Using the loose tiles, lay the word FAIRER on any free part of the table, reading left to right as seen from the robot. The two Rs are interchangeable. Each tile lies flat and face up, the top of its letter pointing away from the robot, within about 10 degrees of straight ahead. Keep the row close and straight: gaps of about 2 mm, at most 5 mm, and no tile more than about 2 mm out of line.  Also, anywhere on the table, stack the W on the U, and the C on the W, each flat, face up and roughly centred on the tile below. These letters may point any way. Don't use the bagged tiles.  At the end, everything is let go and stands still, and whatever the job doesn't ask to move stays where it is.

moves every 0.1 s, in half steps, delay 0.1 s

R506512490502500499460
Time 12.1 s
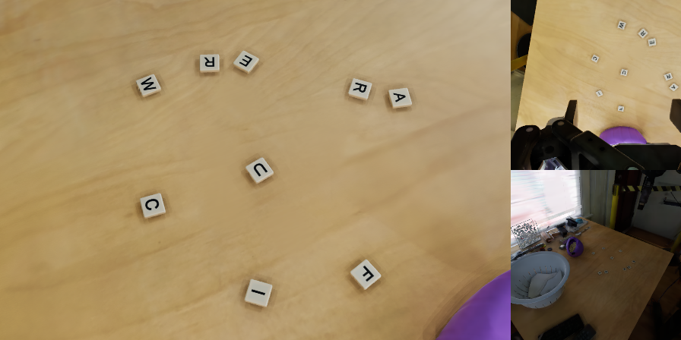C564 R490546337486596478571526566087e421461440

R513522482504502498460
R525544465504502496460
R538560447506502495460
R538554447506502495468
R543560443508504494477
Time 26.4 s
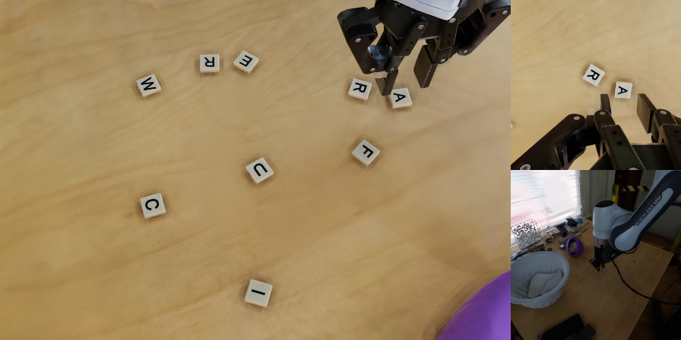C564 R533628334498600499598502521032e471483394

R508522503505516497500
R508520503503514496500
R509516504503512496500
R507510505503508496500
R507504505504506498500
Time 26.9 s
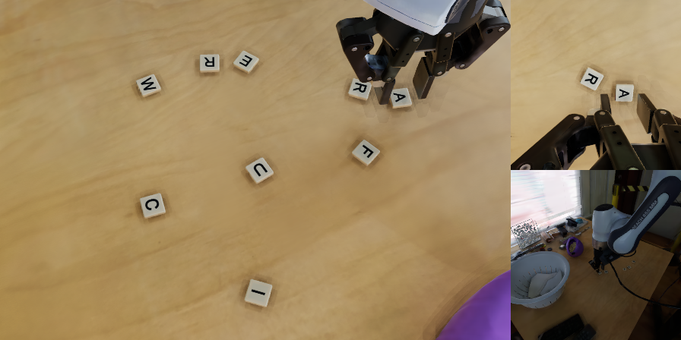C564 R534631333498600499599502516032e472485393

R507500505505504497500
R505500506505504497500
R504500507505504497500
R502502508
R501500506
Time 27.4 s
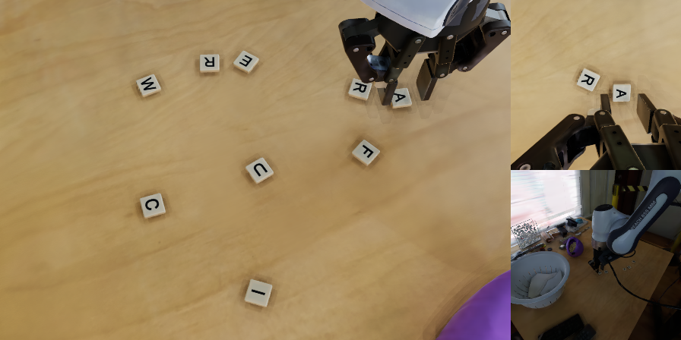C564 R535631334499600499599501513032e472485393

R500500504
hold
hold
hold
hold
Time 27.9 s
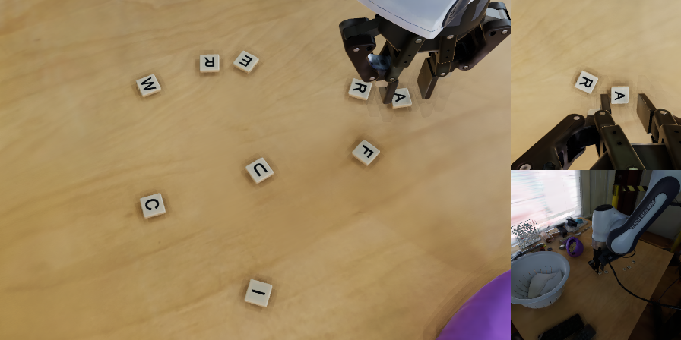C564 R535631334500600500599500514032e473485393

hold
hold
hold
hold
R500506500
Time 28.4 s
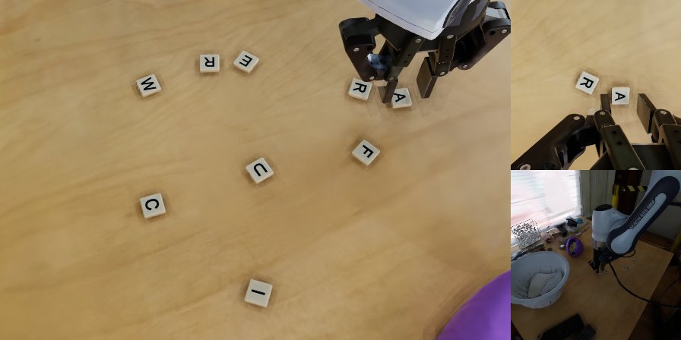C564 R535631334499600501599500514032e473485393

R500512500
R502516499
R503520496
R504520496
R504514496
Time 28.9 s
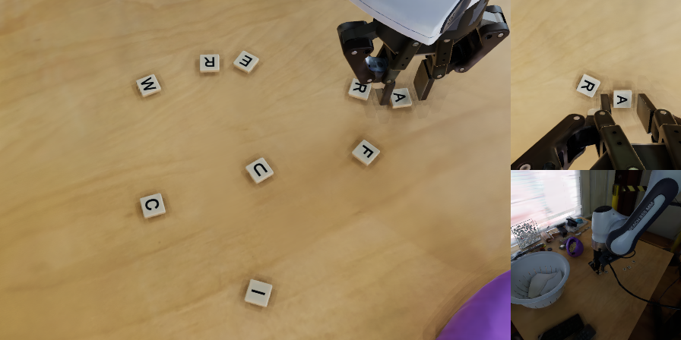C564 R534633334499600501599501514032e473486392

R504510496
R504506496
R504502496
R504502496
R504502496
R504502496
R503502496
R503502496
R504502498
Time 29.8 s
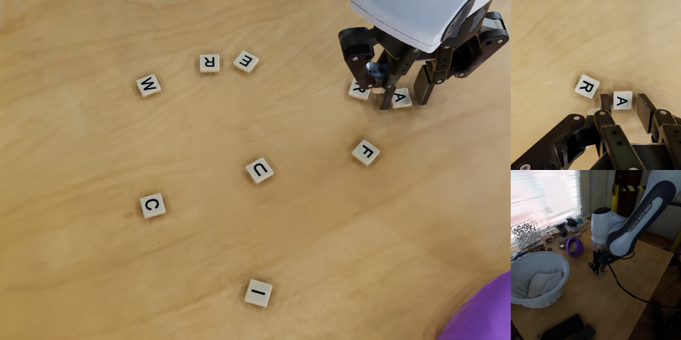C564 R535634334499600501599501514032e474487392

hold
hold
hold
hold
hold
R498500501500498500468
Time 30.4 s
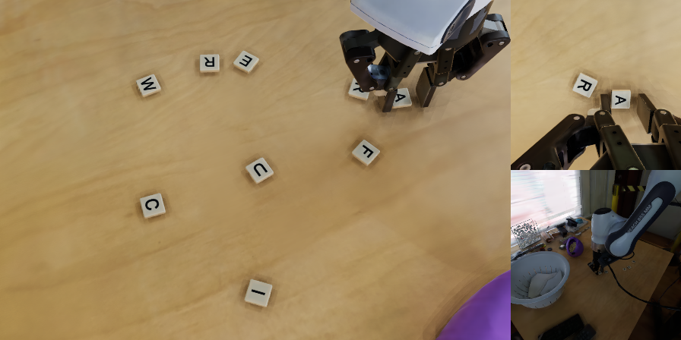C564 R535634334500600501599500514032e474487391

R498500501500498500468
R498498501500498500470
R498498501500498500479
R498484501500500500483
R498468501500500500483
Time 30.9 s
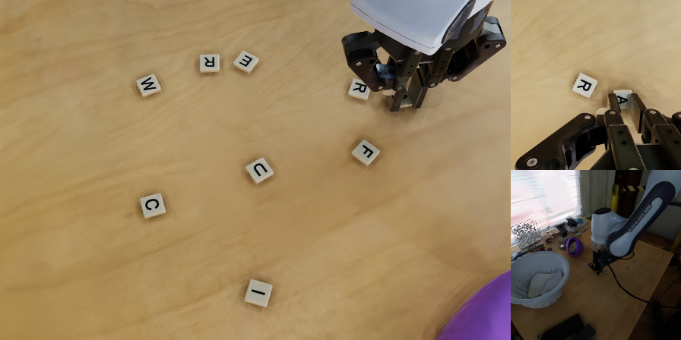C564 R535634334500600501599500515017e473487392

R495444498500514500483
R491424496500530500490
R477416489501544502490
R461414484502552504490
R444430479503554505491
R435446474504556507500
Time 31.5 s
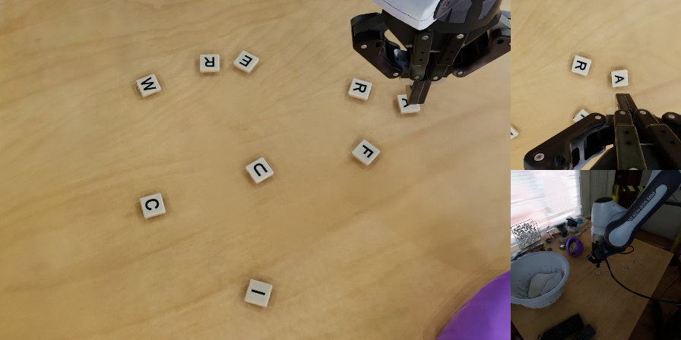C564 R533622327502600499600497490000e470483394

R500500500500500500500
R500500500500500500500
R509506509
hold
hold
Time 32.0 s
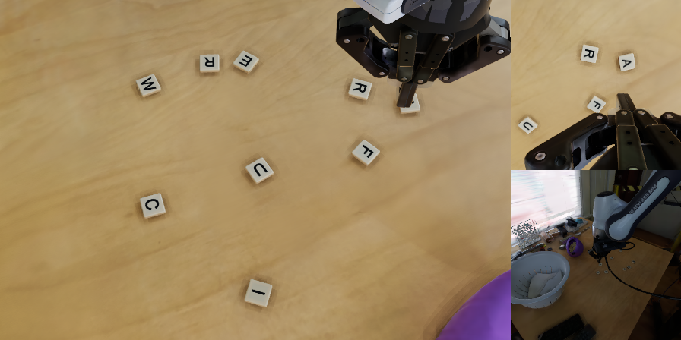C564 R532621326503600499599497488000e468481394

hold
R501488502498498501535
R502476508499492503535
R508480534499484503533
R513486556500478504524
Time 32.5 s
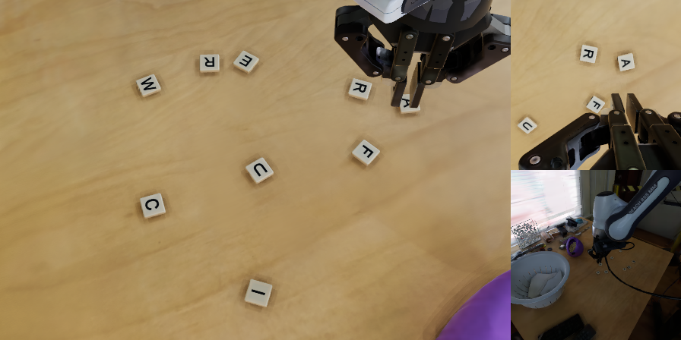C564 R533620327503600499600497491025e469481395

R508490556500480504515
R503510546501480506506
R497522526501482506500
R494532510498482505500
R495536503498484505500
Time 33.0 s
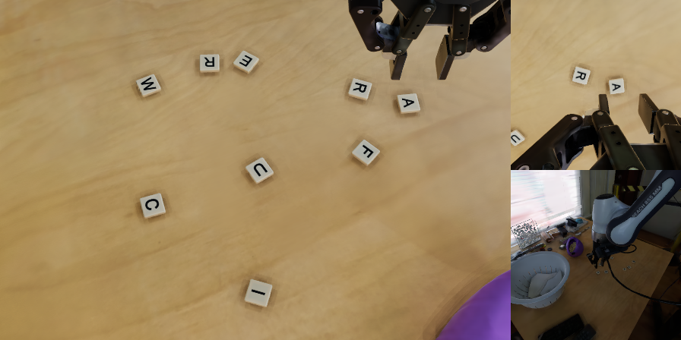C564 R535622334502600501600498499035e470481396

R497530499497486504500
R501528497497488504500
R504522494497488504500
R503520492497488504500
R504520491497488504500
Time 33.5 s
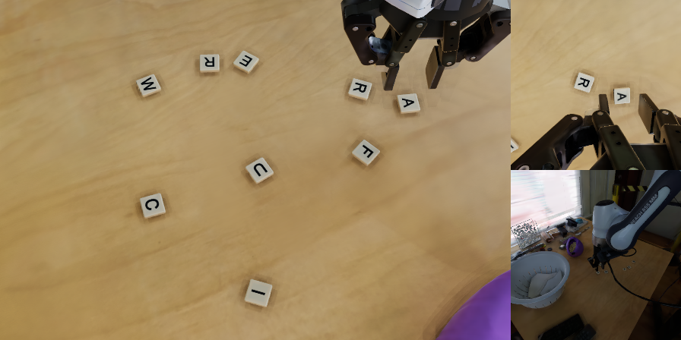C564 R535627334501600501600499503035e472483395

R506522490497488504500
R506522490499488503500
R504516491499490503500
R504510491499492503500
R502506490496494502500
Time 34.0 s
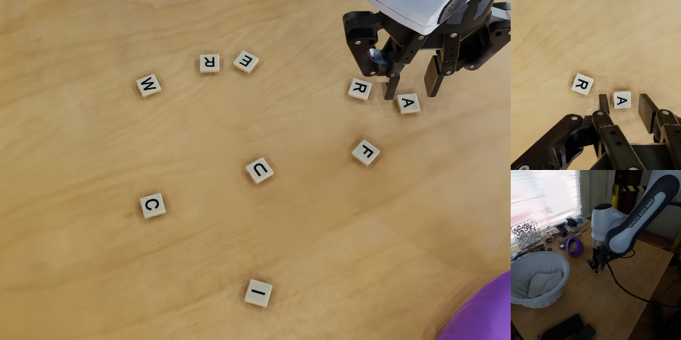C564 R536630334500600501600500507035e473485394

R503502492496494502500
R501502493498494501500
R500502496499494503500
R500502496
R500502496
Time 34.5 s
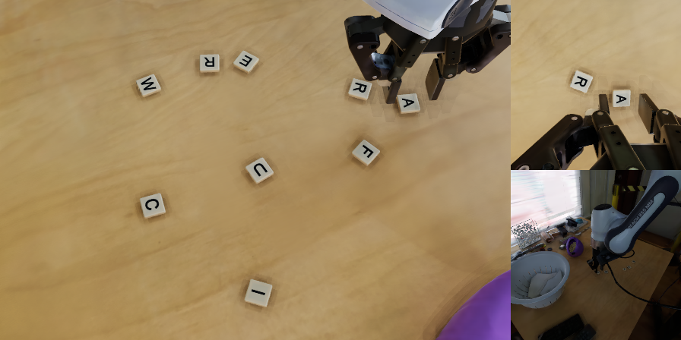C564 R536630333500600500600500509035e473486393

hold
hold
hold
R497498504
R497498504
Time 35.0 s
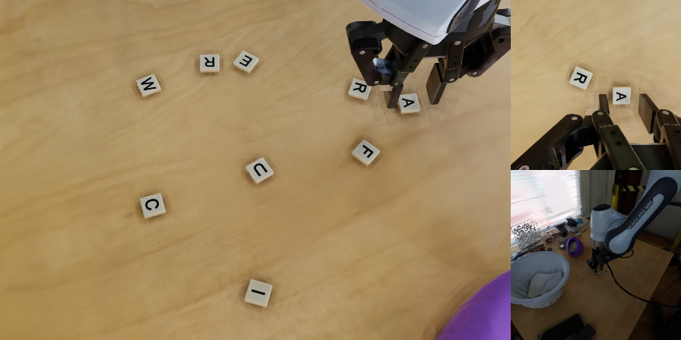C564 R536631333500600500600500510035e473486392

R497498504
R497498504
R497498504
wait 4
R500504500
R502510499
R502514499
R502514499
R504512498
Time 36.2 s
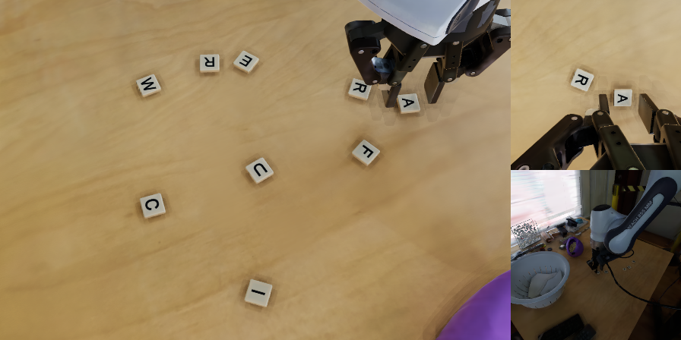C564 R536631333499600501600501510035e473486392

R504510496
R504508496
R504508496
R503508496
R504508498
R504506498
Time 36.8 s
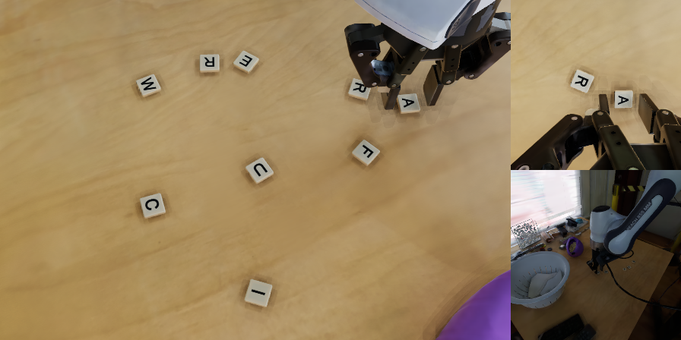C564 R536632333499600501600501509035e474487392

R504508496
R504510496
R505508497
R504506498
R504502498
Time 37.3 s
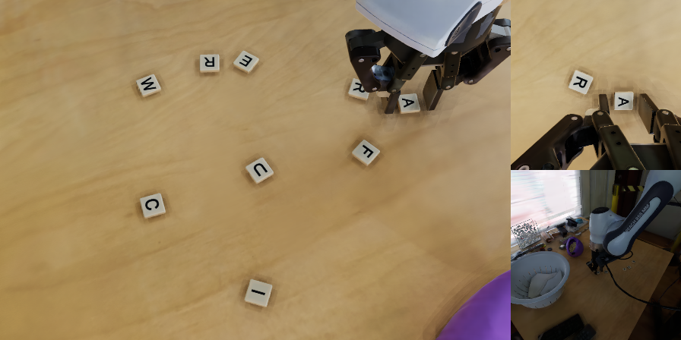C564 R536634333499600501600501509035e475488391

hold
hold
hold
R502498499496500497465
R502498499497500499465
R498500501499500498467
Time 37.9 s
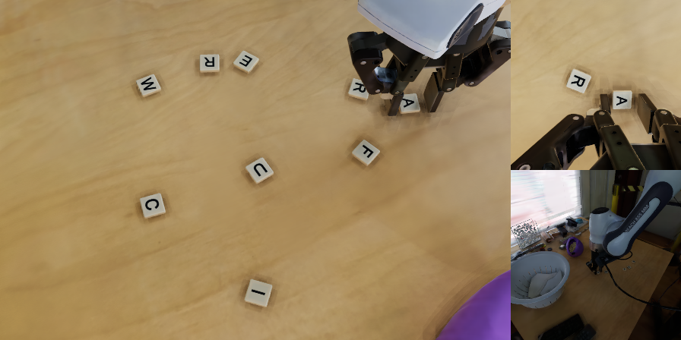C564 R537634332499600500600501509020e475488391

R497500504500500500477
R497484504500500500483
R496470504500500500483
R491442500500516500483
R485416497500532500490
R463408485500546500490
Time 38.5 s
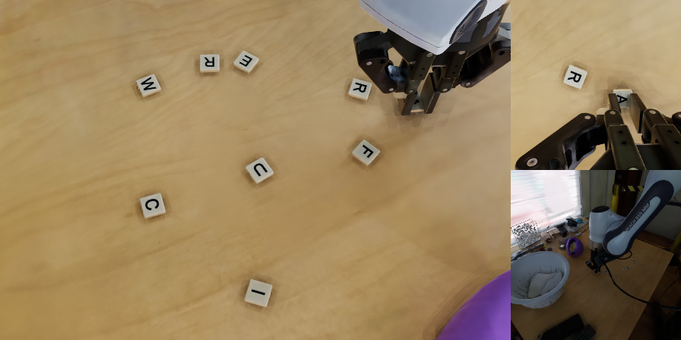C564 R538630331501600499600499503017e473487392

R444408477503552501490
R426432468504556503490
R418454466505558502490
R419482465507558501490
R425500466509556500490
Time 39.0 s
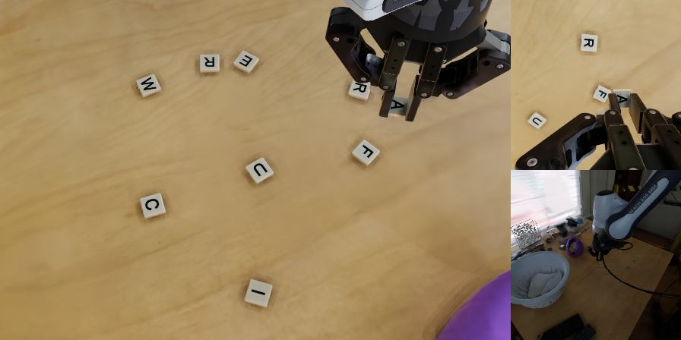C564 R526620320501600496594498467017e468481394

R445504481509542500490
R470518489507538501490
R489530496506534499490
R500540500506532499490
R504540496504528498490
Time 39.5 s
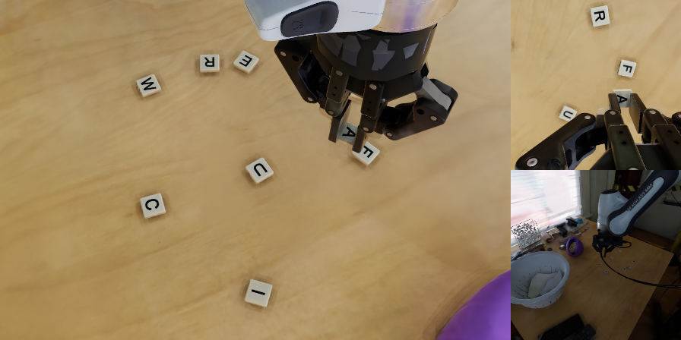C564 R520623318500600499586499448017e468482392

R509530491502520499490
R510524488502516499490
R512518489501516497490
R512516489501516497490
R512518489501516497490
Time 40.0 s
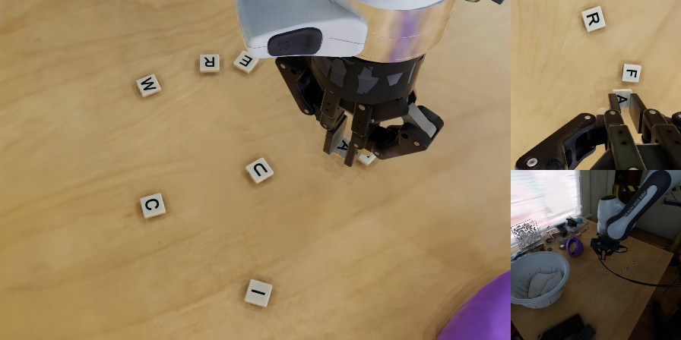C564 R520629317500600499579499439017e470485390

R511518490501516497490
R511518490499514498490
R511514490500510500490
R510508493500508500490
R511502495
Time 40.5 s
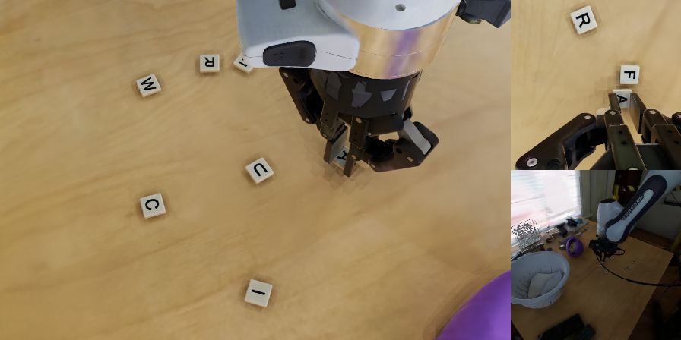C564 R520632317500600499575499434017e472487390

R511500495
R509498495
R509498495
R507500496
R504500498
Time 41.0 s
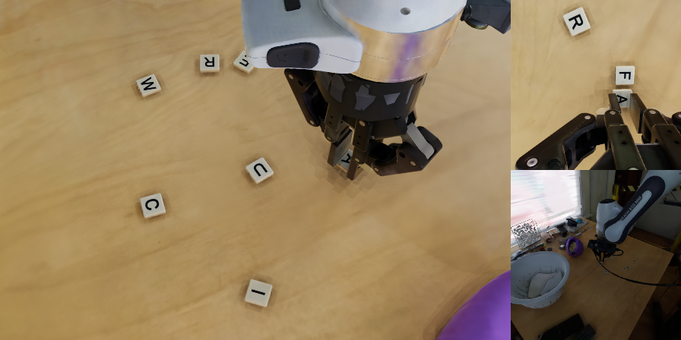C564 R521631316501600498574498433017e473488390

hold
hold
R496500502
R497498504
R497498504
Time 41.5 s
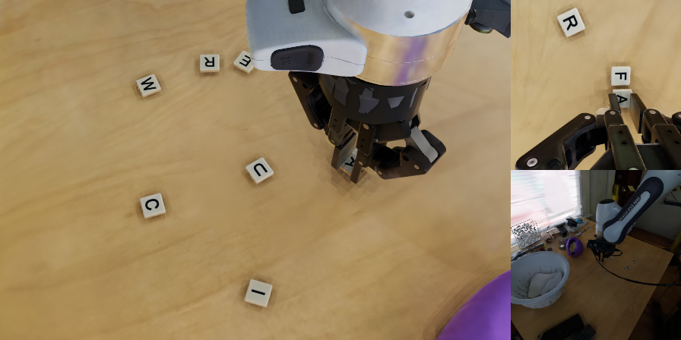C564 R521632316501600498574498433017e473488390

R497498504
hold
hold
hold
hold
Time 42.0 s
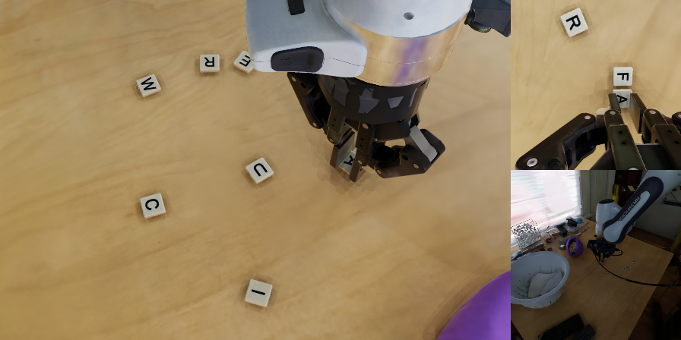C564 R521632316500600499574499433017e473488390

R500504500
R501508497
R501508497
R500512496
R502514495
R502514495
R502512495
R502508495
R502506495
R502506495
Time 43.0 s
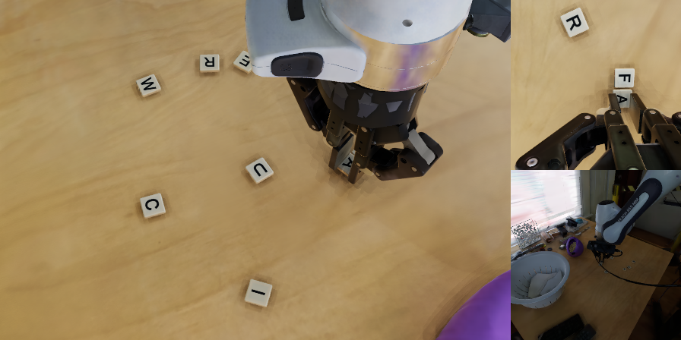C564 R521633316500600499574500433017e474489389

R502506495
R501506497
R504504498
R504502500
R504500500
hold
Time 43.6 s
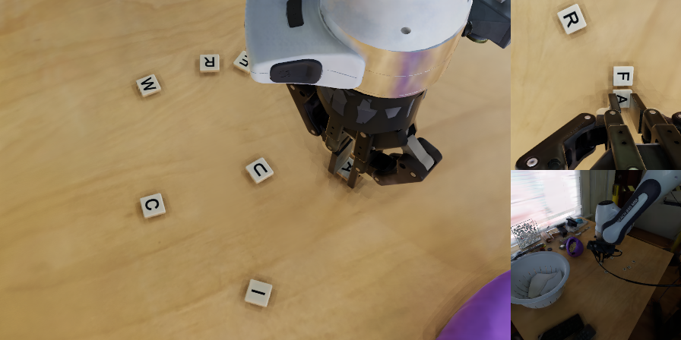C564 R521634315500600500574500433017e474490389

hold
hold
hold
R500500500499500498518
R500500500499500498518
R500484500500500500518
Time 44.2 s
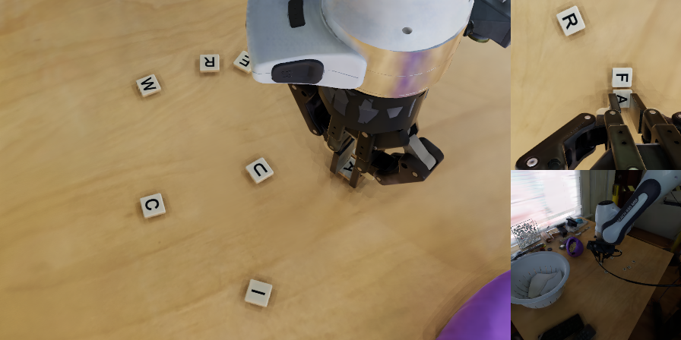C564 R521634315501600500574499433028e473489389

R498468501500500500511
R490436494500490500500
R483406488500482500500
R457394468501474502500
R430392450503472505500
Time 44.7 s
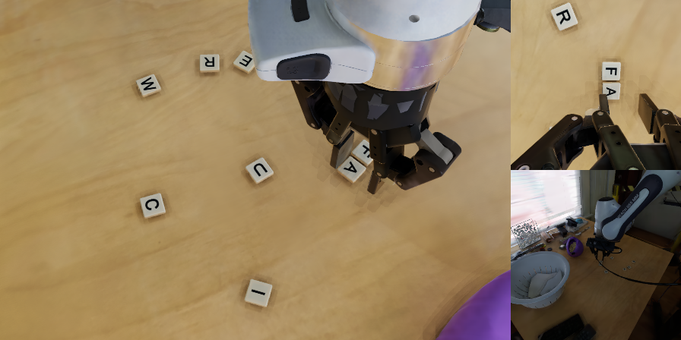C564 R523626312503600498578496438035e471487389

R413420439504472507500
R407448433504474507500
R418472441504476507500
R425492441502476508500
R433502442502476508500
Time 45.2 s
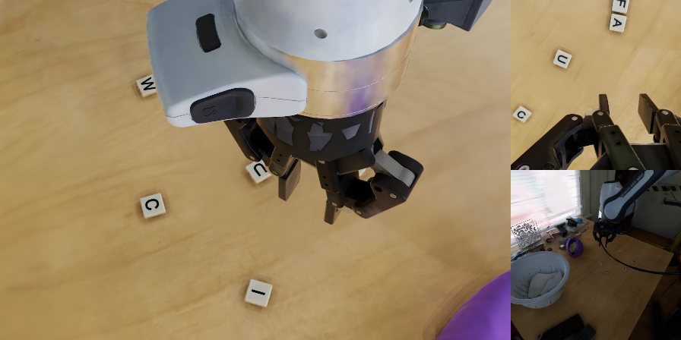C564 R509617299504600498586495450035e463484387

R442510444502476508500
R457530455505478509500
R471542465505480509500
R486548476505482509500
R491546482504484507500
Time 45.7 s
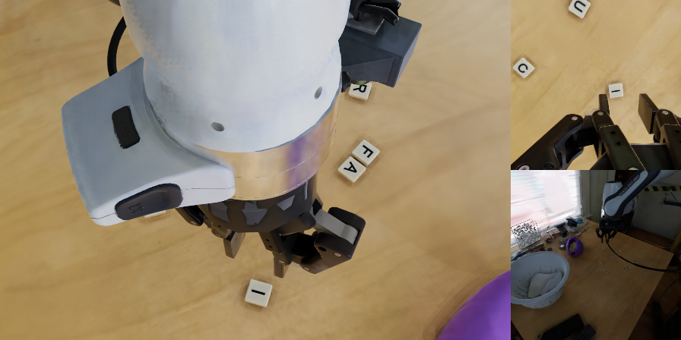C564 R501621291503600499592496460035e462487381

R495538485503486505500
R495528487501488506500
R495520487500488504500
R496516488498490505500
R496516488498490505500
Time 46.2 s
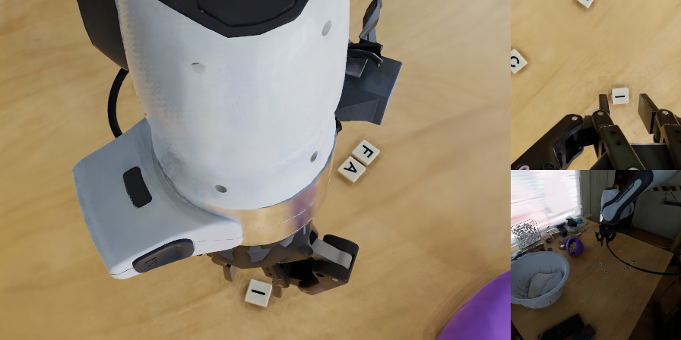C564 R501628289503600501594497466035e463492377

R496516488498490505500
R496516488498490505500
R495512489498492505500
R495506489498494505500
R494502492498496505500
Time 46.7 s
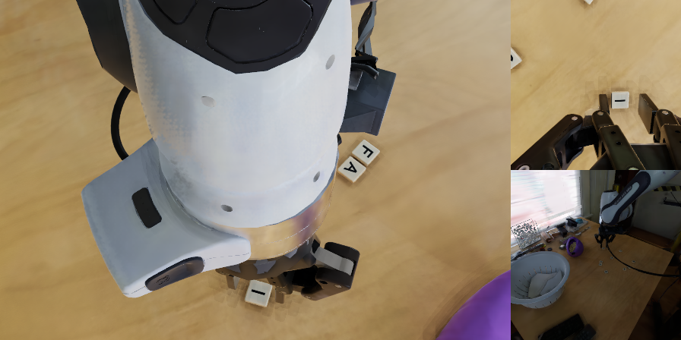C564 R502631289503600501595498470035e463494376

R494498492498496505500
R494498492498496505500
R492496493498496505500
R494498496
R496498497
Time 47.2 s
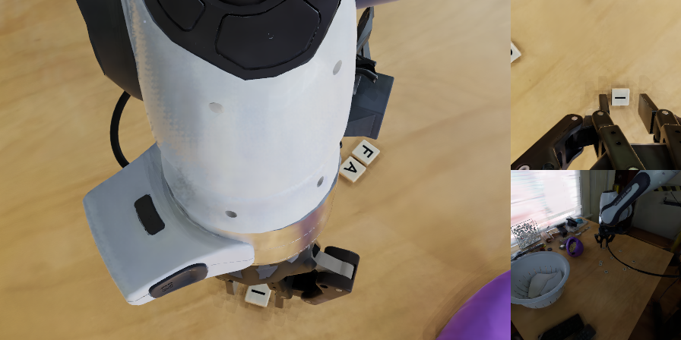C564 R501631288501600500596499472035e463494375

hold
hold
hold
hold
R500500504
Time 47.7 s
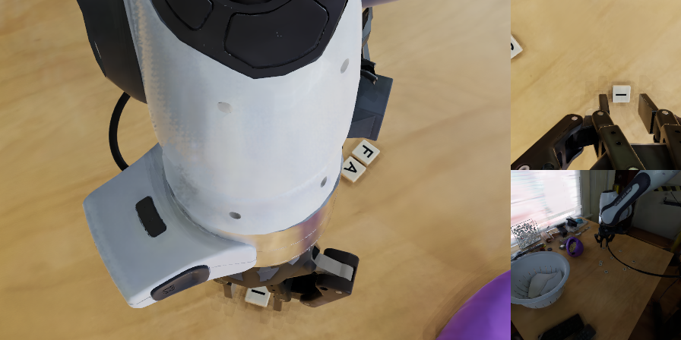C564 R501631287501600500596499472035e463495375

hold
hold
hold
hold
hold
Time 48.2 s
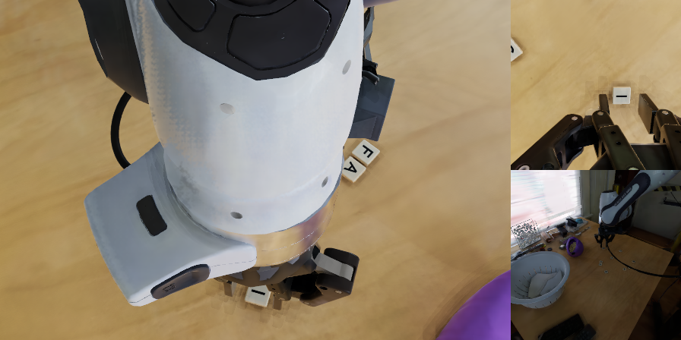C564 R501631288500600500596500471035e463495375

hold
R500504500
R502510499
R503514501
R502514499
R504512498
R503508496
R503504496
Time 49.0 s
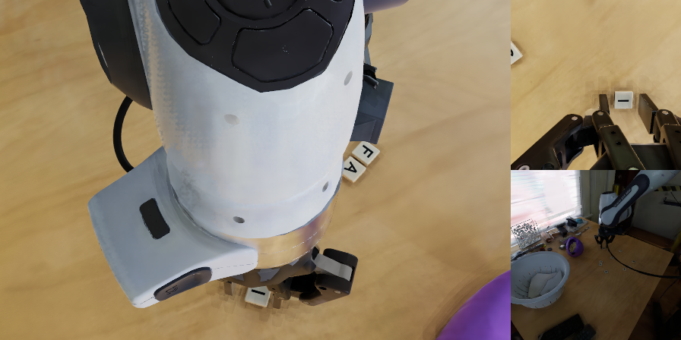C564 R501632288500600501596500471035e464496375

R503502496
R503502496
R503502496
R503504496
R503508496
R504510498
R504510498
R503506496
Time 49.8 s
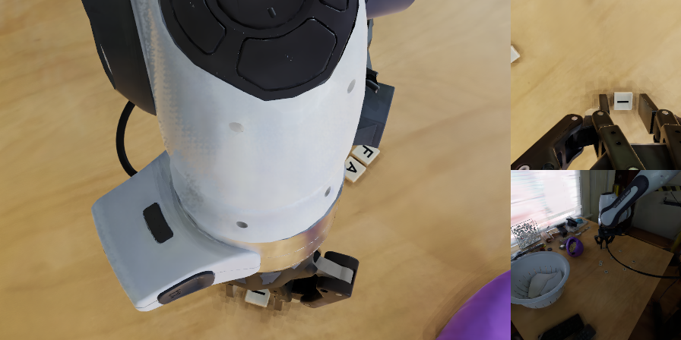C564 R501634288500600501596501472035e464496374

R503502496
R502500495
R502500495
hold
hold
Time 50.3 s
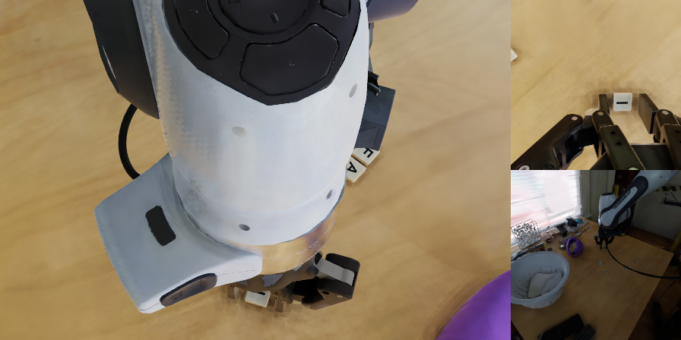C564 R501634288500600501596500472035e464497374

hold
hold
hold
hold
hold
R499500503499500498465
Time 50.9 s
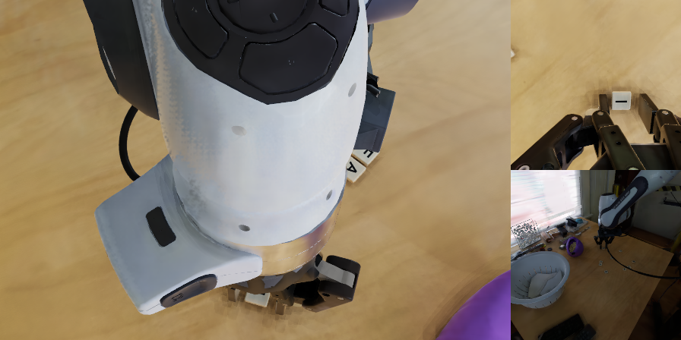C564 R501634288500600500596500472035e464497374

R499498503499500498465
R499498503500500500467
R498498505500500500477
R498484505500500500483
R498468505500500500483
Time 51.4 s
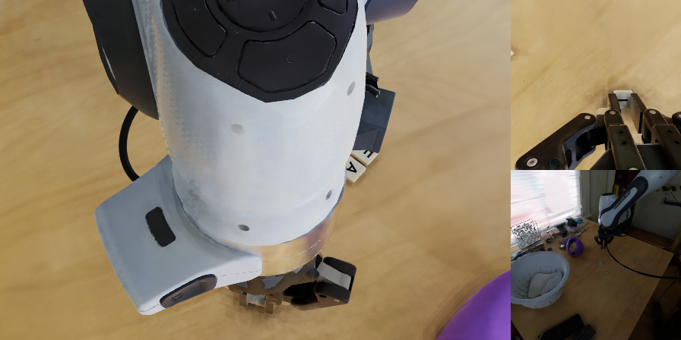C564 R502634287500600500596500472017e464495375

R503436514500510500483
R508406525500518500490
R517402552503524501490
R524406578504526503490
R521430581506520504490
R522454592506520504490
